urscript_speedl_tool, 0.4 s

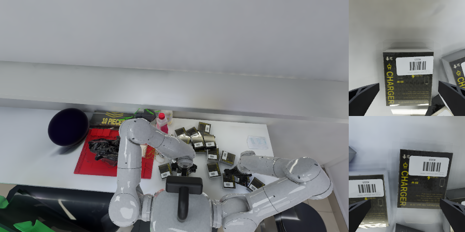R 382 1158 328, -3 100 0, -100 -3 -1, 90. L 69 1161 354, 0 100 1, -100 0 7, 88. Camera 1226, 1 84 55, 100 -1 0

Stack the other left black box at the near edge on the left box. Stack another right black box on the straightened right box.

speedl(in_tool([-0.051, -0.133, -0.034, 0.04, 0.04, -0.07]), a=5) # right
rq_move(1) # right
speedl(in_tool([0.000, 0.000, 0.000, 0.00, 0.00, 0.00]), a=5) # left
rq_move(0) # left
